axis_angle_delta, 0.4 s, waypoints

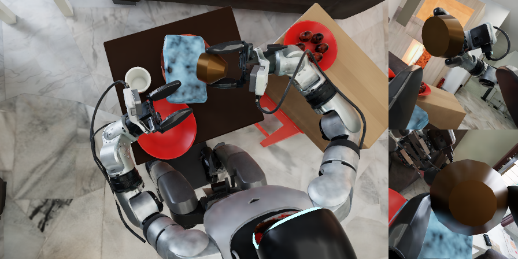R 334 -28 1006, 25 97 -7, 73 -14 66, 67. L 298 50 980, 16 -93 32, -84 4 53, 70. Camera 206 142 1615, 3 -15 -99, -34 -93 13

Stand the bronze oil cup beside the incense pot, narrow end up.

right position: 3.8 -7.0 -6.4; rotation: -0.22 0.76 -0.62 35.6; gripper: 2.5
left position: -0.8 -0.3 -2.9; rotation: 0.66 -0.67 0.34 39.9; gripper: 6.2
